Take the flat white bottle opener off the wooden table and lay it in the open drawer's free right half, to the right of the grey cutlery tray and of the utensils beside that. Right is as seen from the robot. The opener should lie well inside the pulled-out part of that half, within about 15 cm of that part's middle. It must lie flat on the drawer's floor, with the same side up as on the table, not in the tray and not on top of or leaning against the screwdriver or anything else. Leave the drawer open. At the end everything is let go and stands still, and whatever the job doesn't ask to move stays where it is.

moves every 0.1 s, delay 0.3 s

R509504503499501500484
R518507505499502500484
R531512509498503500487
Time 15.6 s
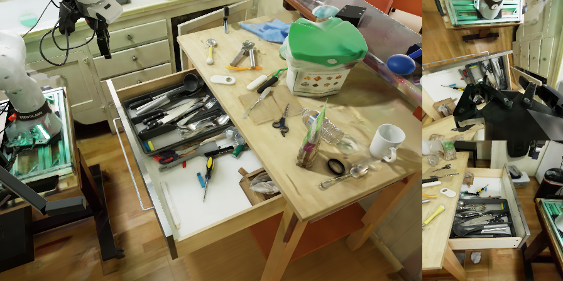C549 R414660492495597524480476595088e298589468

R541516513497504500500
R544515516497505501500
R548515518497505501500
R550515518497506501500
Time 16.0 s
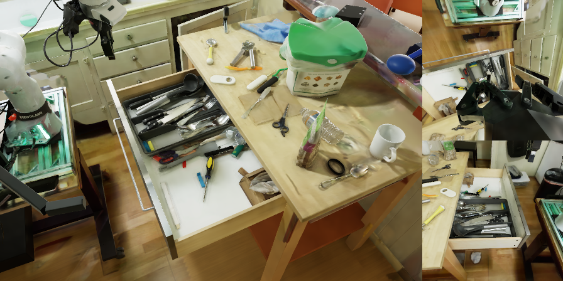C549 R419663493497597522481477596072e303587469

R548513517497506501500
R548514518497506501500
R549514518498506501500
R547513518498506500500
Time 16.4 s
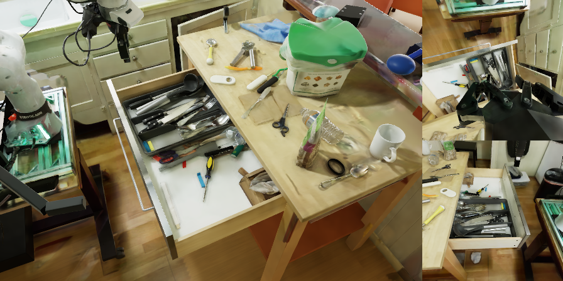C549 R430667496497598519485481597072e313583472

R548514518498506500500
R549514518498506500500
R547513518498506501500
R549514518498506501500
